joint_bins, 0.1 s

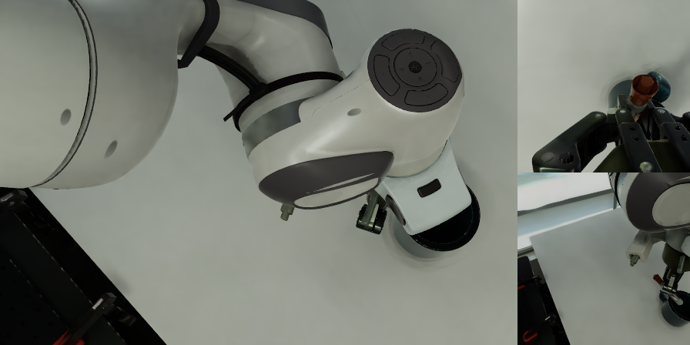R joints -10 19 -16 -121 3 145 35, 539 -267 176, 4 -9 -100, 90 44 0, 17. Camera 289 -318 1002, 19 20 -96, 72 -70 0

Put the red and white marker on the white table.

135 125 122 114 109 145 146 0
